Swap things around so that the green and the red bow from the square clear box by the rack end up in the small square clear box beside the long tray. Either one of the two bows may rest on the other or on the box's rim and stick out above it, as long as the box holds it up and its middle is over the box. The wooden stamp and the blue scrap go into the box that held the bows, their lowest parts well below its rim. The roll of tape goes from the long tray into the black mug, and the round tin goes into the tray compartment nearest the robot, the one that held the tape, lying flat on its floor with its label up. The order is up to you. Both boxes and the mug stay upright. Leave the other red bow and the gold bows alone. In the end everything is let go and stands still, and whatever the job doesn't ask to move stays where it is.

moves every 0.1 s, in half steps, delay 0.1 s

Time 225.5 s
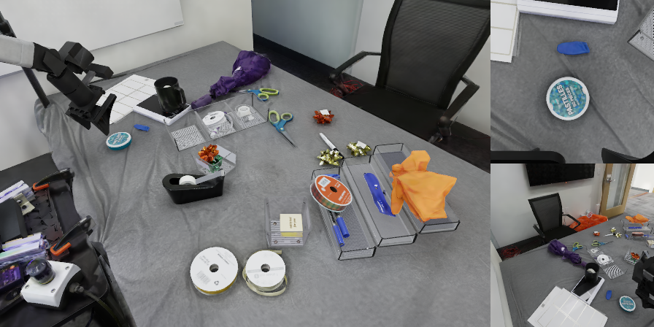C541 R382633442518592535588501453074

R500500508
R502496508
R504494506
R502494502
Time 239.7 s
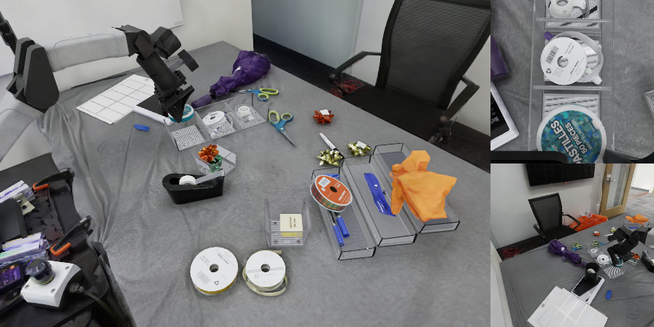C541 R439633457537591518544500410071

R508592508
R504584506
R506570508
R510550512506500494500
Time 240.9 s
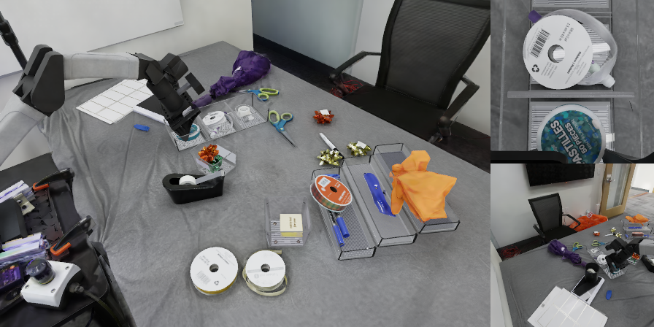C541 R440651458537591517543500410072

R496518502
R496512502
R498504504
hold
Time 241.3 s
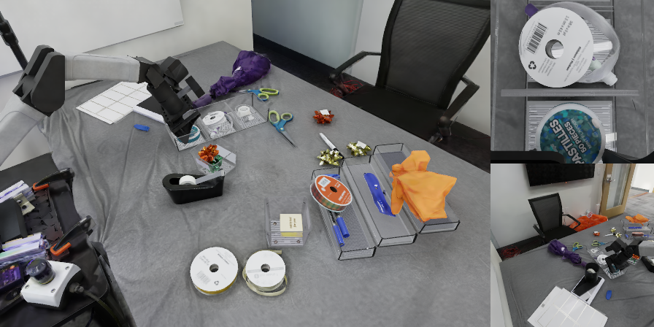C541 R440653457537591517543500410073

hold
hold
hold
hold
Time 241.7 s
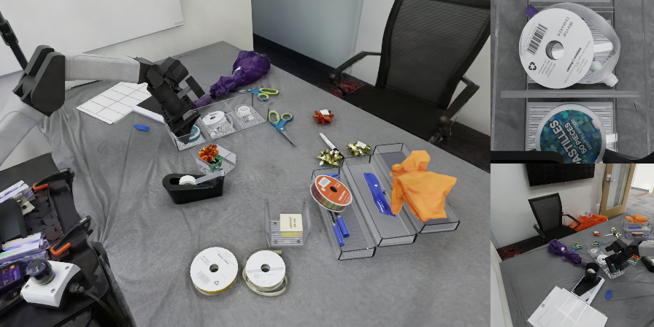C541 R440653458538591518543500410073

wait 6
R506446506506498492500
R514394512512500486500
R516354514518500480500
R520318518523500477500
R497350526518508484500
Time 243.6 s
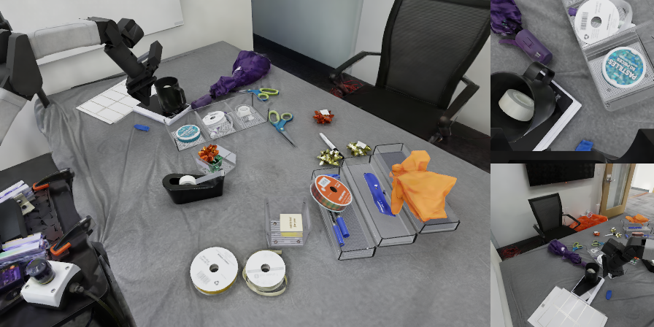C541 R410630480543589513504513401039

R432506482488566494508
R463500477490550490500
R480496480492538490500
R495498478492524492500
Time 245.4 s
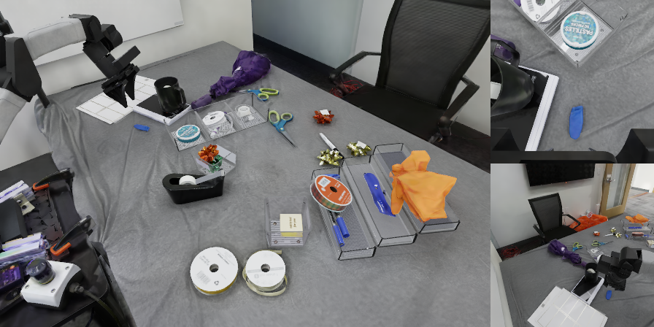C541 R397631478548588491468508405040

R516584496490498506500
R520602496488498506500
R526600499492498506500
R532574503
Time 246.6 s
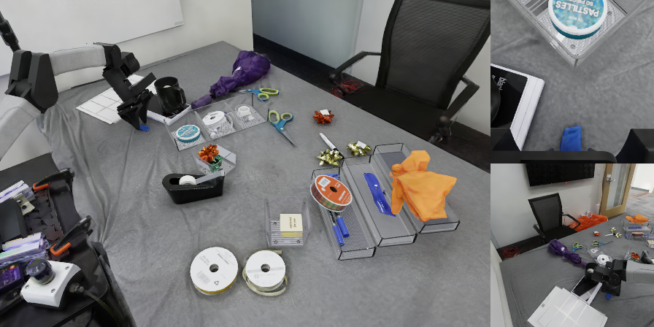C541 R402653476545588483469498405040

R504514502
R504514502
R502510500
R500504504
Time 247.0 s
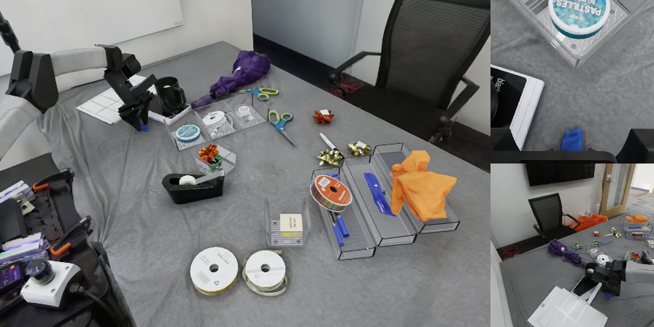C541 R402654476545588484469498405040

R500504502
R500504504
R500504504
R500504504
R500504504
R500504504
R500504504
R500504504
R500504504
R498504504500500502472
R500504504500500502472
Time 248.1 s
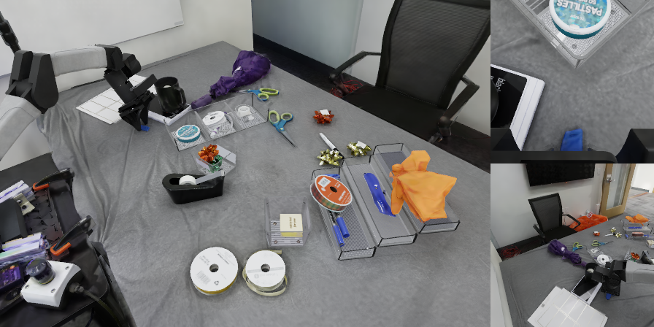C541 R402654476545588484470498405040

R498502498498500502485
R496502494498500502491
R496502494498500502491
R496502494498500502491
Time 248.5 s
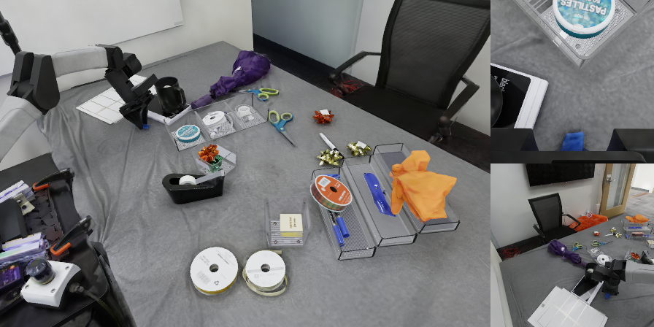C541 R403654477544588485470499405022

R496502494
R496502494
R496502496
R496502494
R496502496
R496502494
R496502496
R498502494
R498502494
R498502496
R498502494
R498502494
R498502496
R504454506506500496490
R510406518516500492490
R511364526524500489490
R513322534534500485490
R533302531538500481490
R552300521539500479490
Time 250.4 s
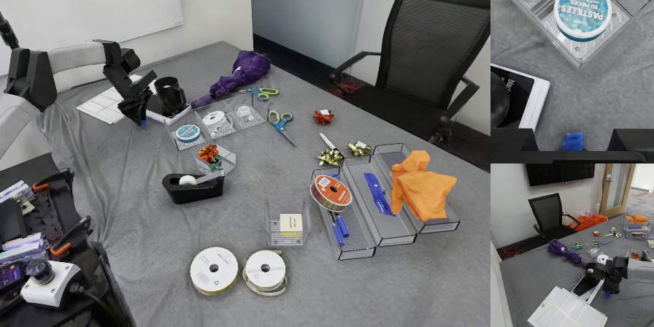C541 R403647477544589489470503405022

R596340492530496483490
R631386465522494487490
R653416444516492486490
R660422436514488486490
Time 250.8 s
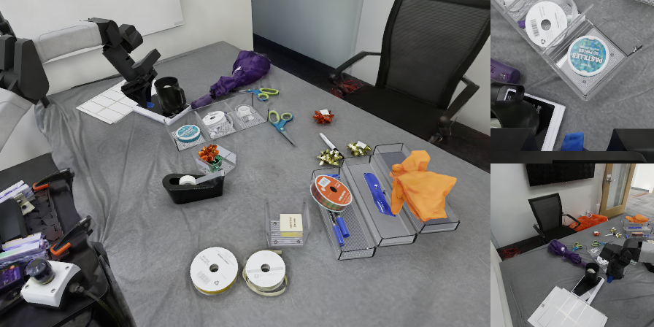C541 R416633473546589497469512406022

R650410438516484482490
R643396447519480476490
R635394445519478472490
R634392435517478470490
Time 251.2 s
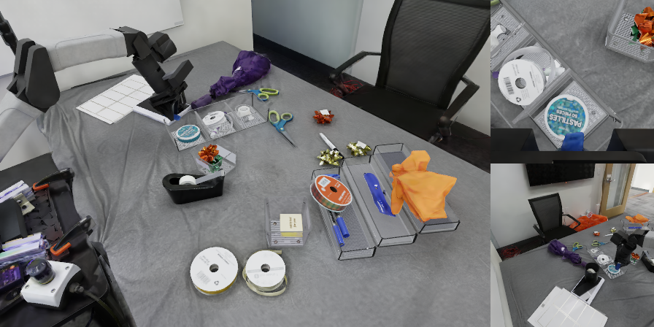C541 R439634457544590497470511405022

R632390425515478468490
R636390417513480466490
R630392409509480464490
R624394403507480464490
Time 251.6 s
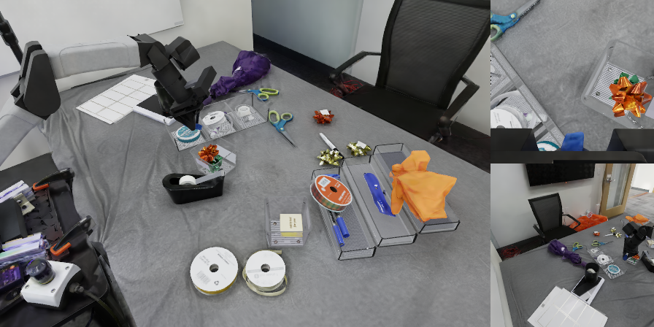C541 R458632439546589501476514404022

R616394397503480462490
R613394393501480462490
R607394386499480460490
R605392382497480460490
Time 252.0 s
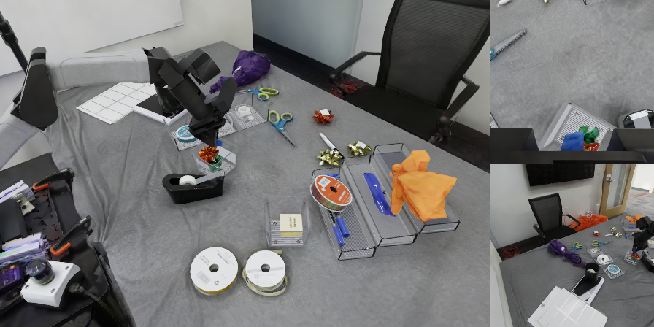C541 R473632418551586503482514403022

R599396376493482460490
R595396372491482458490
R589398368489482458490
R581402364487482460490
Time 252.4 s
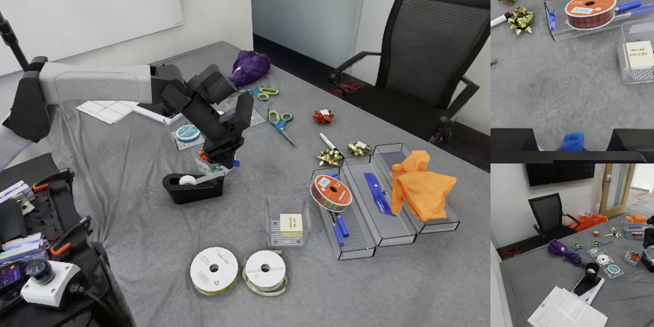C541 R485631394556583503488511401022

R573396370485484460490
R569392376483484460490
R556398399483486462490
R550398419485486464490
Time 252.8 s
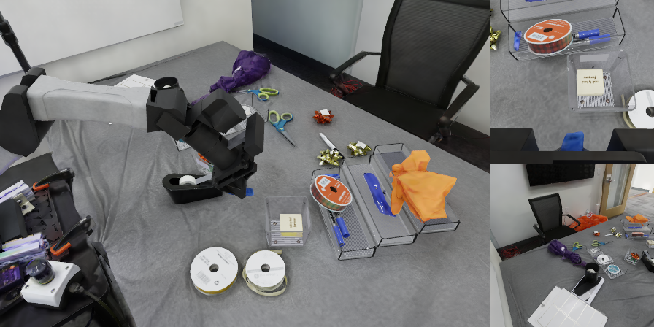C541 R492631370562579501493506400022

R541402451487488468490
R537398471489490470490
R534398491493494472490
R530400501495496472490
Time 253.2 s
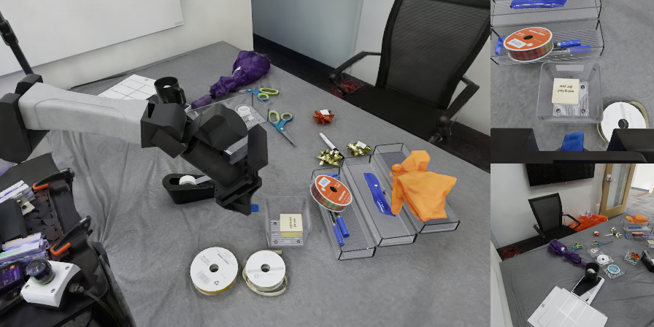C541 R495631360564577500497503400022

R528402503497498474490
R528402503497498474490
R526400503497500474490
R526400501497500474490
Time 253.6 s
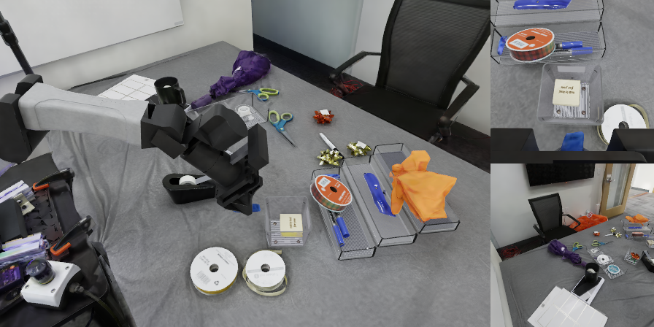C541 R495631360565576501500502400022

R524406501497500476490
R520420500496500480490
R514450502496502488490
R508482502
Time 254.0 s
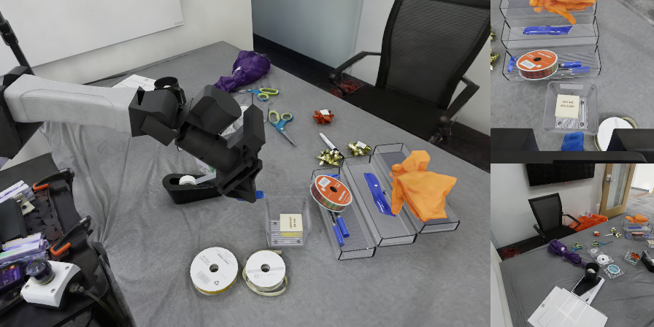C541 R498620360572569501500502400022

R502506500
R498516498
R496520498
R496518500
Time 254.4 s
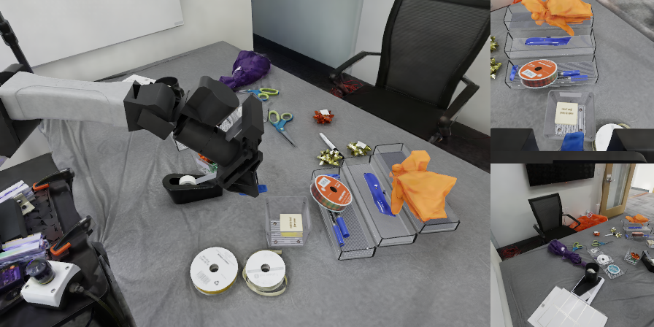C541 R499616360574567500500501400022

R496520502
R494522502502500506490
R492526502502500508490
R492528504502500508490
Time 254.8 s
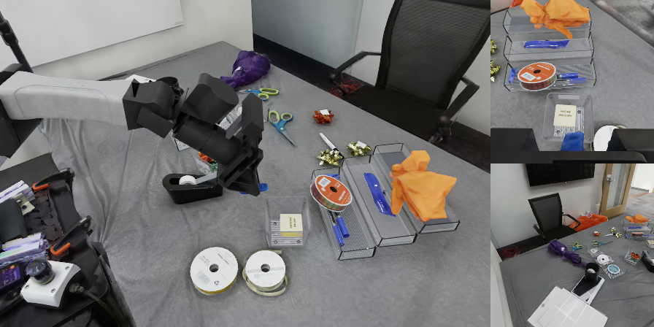C541 R500615359575566499499500400022

R492526504502498506490
R496524502
R496522502
R496522504
R506522504502500502490
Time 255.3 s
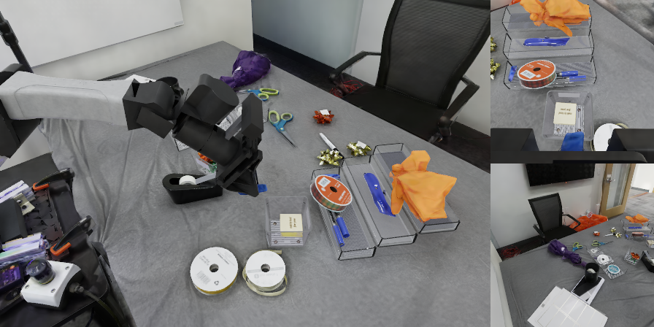C541 R499616359574567500499500400022

R518518502500500498490
R548514505500500486490
R576500508501500474490
R600482510501502462490
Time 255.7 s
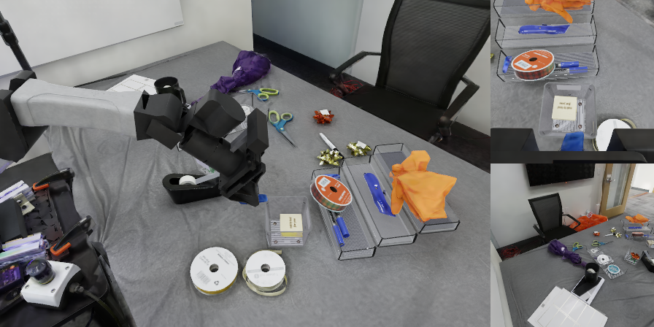C541 R500624360571570500499500400022

R614470513501502454490
R598458510501504456490
R578480508501504464490
R560500503501504472490
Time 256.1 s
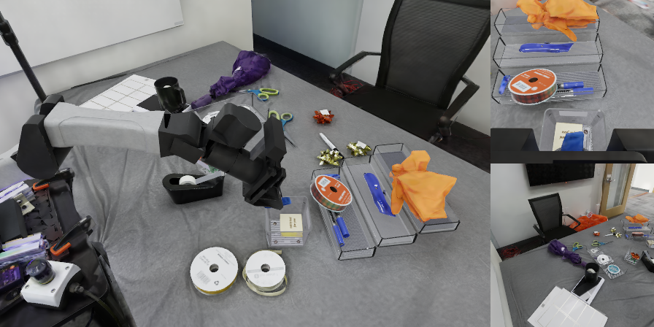C541 R513629362580560500500501400022

R546494499501504478490
R532504497500504486490
R522500497500504490490
R520494496500504490490
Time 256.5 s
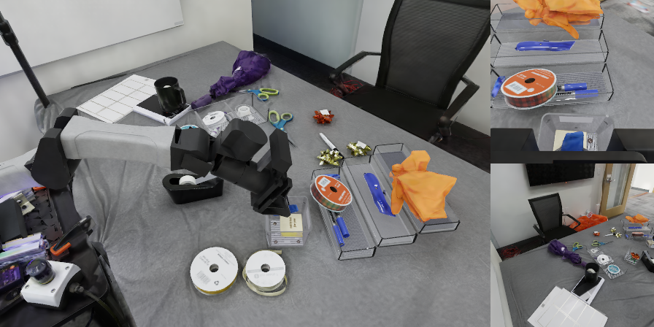C541 R516636362581558501500501400022

R520484496500504488490
R518484496498504488490
R518482496498504488490
R516490496498504490490
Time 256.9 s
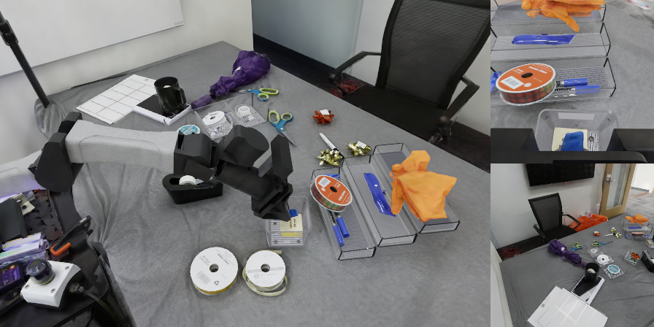C541 R516640362581559500500501400022

R512496496500504494490
R510500498500504494490
R510504498
R510500496500504496490
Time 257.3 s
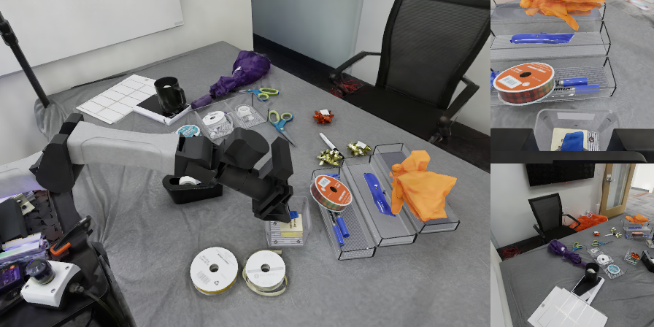C541 R516641362581559500499501400022

R510500498500504494490
R512494498500504494490
R510488496498504494490
R510486496498504494514
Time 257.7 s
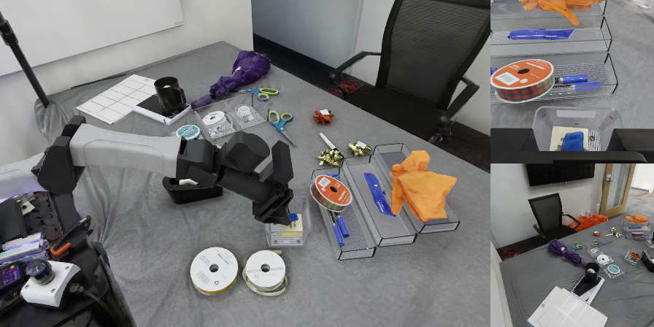C541 R516643362580559500499501400022

R510486496498504494512
R510488498500504494509
R510488500500502494500
R508488496
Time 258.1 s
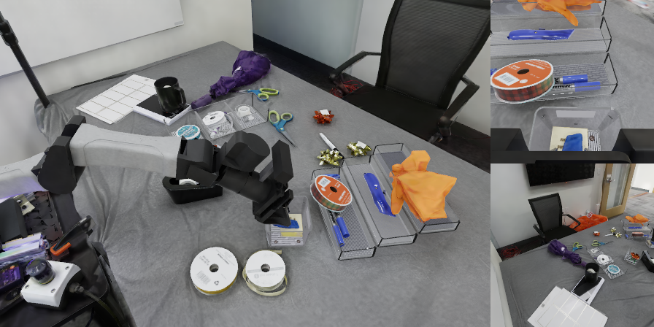C541 R516643362581559499499501400032

R508486496
R508488496
R506490498
R504492498
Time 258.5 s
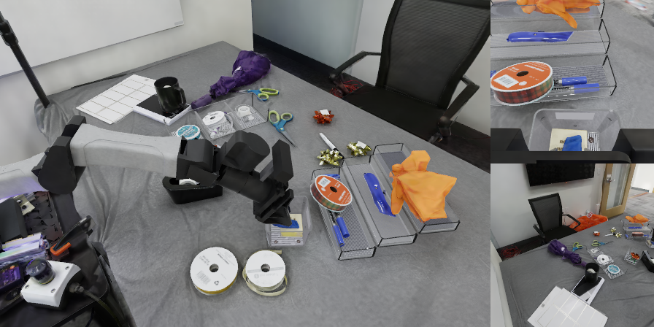C541 R517643362581558499498500400032

R504492498
R502494500
R500496500
hold
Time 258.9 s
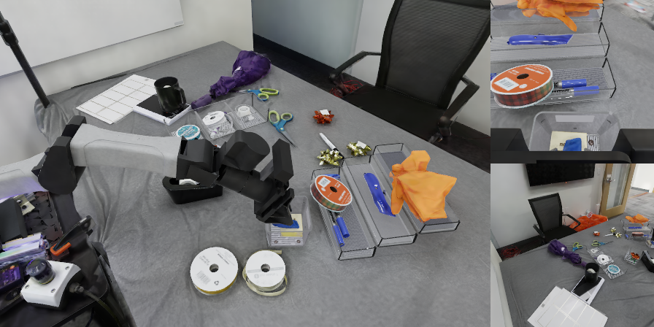C541 R518642362582557499498500400032

hold
R506440500500500492500
R512382498500500482500
R514324500501500472500
R514266498501500462500
R512266498501500460496
R506298496501498460500
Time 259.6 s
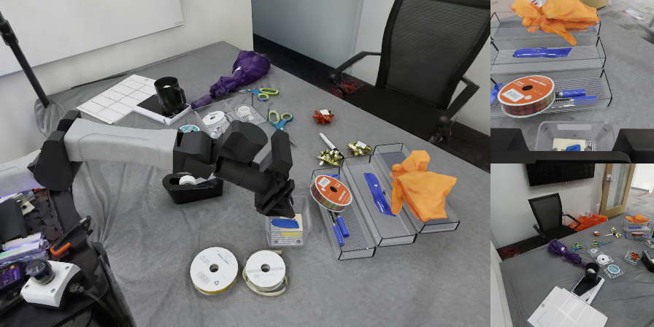C541 R519631362585552499498501400031

R494358494499498466491
R484414496499496474500
R474432497499494474491
R468418495499494470500
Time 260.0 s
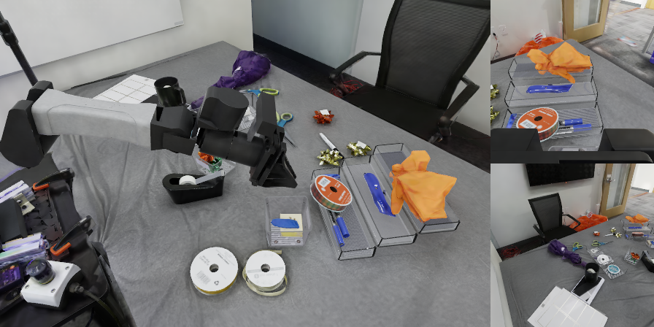C541 R518615362592540499498501400019

R462400493499494466491
R464380491497492460500
R458408491497492462485
R452452489497492470492
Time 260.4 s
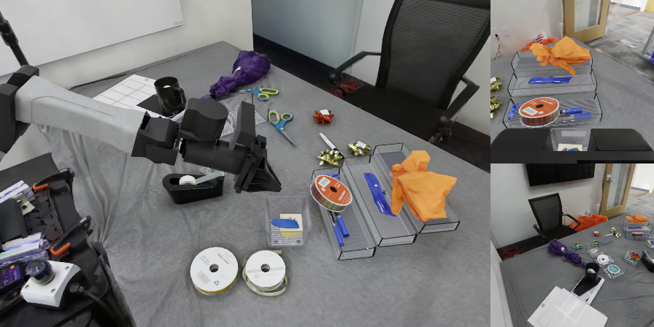C541 R510616362593536499499502400004

R442534489496492486500
R436598490496492500500
R448602493496492506500
R468576495496492504500
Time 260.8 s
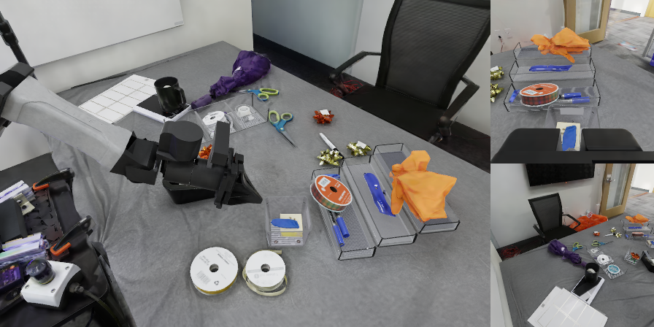C541 R500629361594535501500502400000

R496554496496494500500
R502566496498494506500
R500580496498494512500
R502580496498494516500
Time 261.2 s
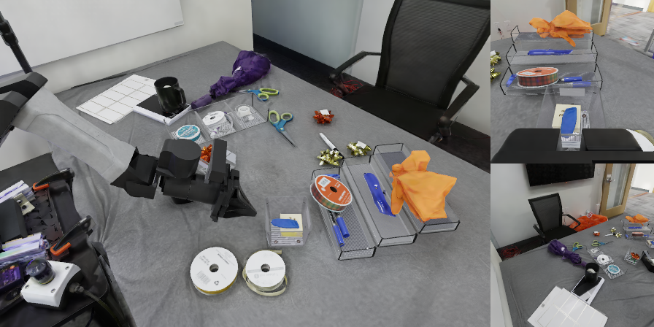C541 R498638361593537501501501400000

R510550496498494510500
R514524496498494506500
R512506496498494502500
R506504496498496504500
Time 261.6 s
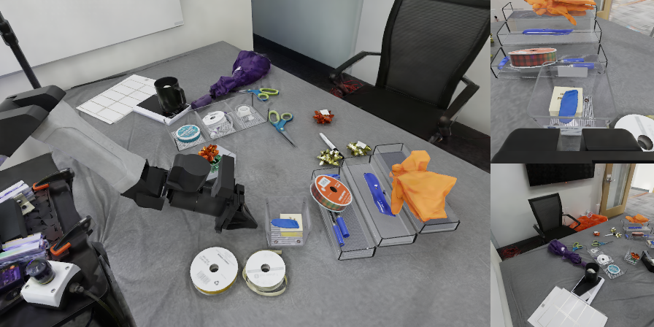C541 R498647361591541501501501400000

R498510496498496506500
R496512496498496506500
R496512496498496506500
R496514496498496506500
R496512496498496506500
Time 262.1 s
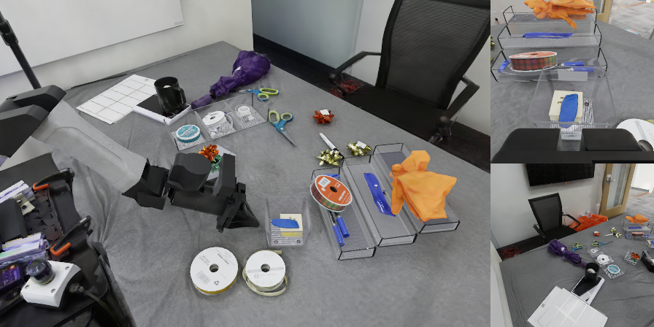C541 R499646361591541502501501400000

R496510496498496506500
R496508498
R500502500
hold
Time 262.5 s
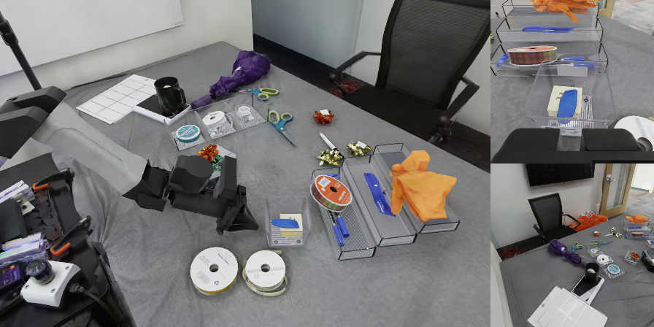C541 R499648360590543503503500400000

hold
hold
hold
R506498500
R510498500
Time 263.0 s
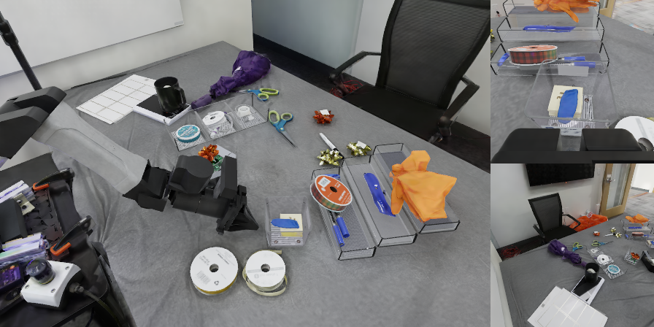C541 R499648360590543503503500400000

R514500500
R516500500
R516502500
R516504502
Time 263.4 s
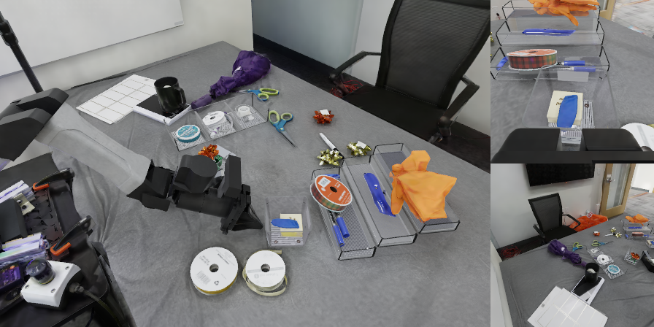C541 R501647360591542503503500400000

R516504502
R514506502
R514506502
R516504502
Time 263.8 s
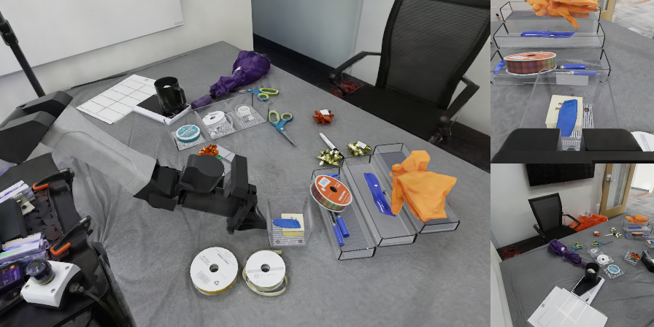C541 R505647360590542503503500400000

R510504502
R510504502
R512502502
R510502502
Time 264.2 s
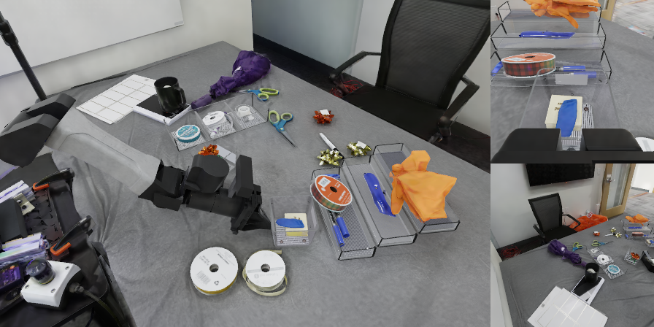C541 R507648360590543503503500400000

R508502502
R508504504
R506502504
R504504504
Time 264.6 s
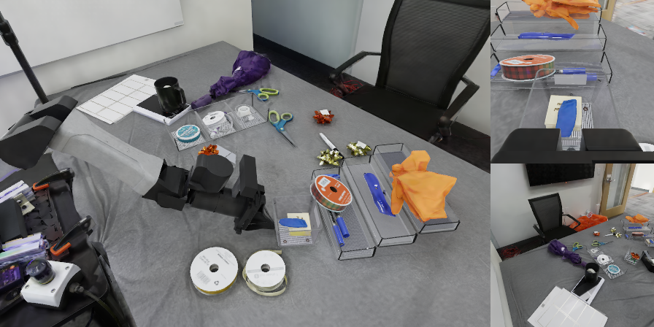C541 R508648360590543503503500400000

R500504504
R500502504
R500502504
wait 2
R502448502500500490500
R504396502500500482500
R490378502500500482500
R476360501500500480500
R480338502500500482500
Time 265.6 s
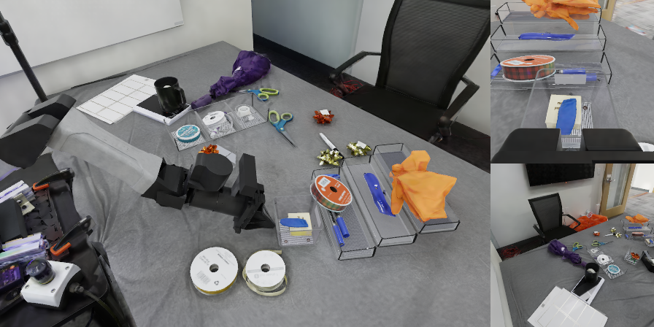C541 R507646360590543503503500400000

R488328502500500486500
R488378502500502506514
R478436503501502526513
R470450503501504536529
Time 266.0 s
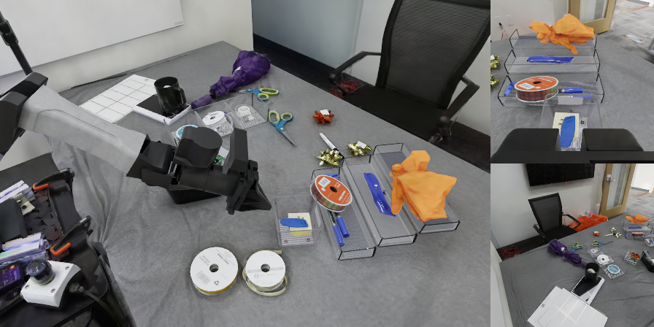C541 R506629360591542503503500400008

R456452501501504542514
R444450503501504544526
R434448500499506544514
R430458500499506542521
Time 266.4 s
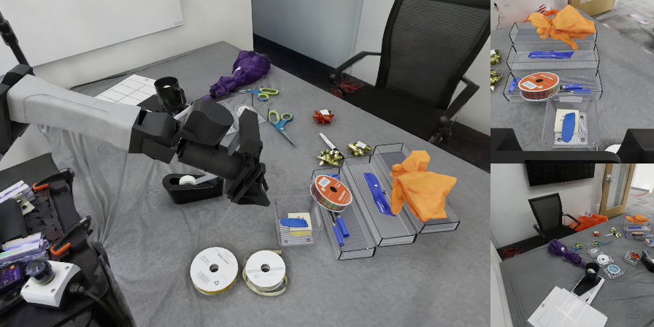C541 R504621360583555503503501400043

R428468500499506538511
R438484501499506532507
R448494503499506526500
R462498501500506516500
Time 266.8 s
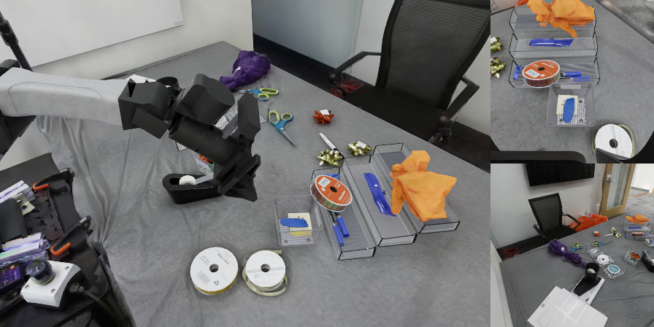C541 R497615360574567502502501400060

R476498501500506510500
R484498504500504506500
R490494502
R494490502
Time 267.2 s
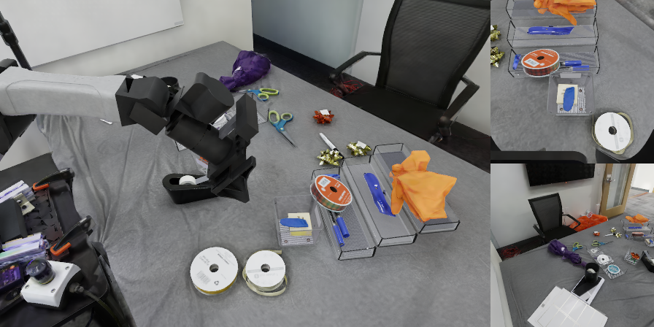C541 R494616360570572502502501400059

R496488504
R498488502
R498488502
R498488500
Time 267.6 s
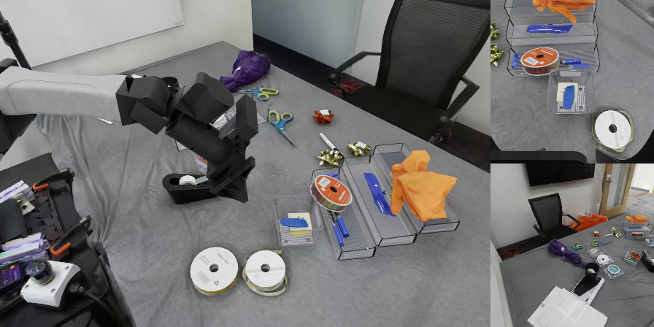C541 R494616360569572501501501400059

R498488500
R498488498
R498488498
R498488500
